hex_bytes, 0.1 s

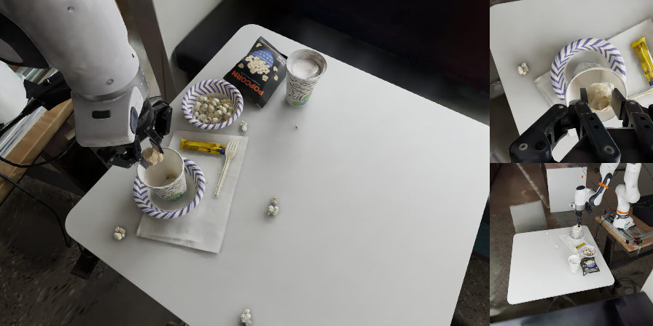R -169 502 273, 1 100 -1, 65 0 76, 33. Camera 653, 1 89 46, 100 -1 0

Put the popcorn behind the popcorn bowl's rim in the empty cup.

8058018588008008009DD
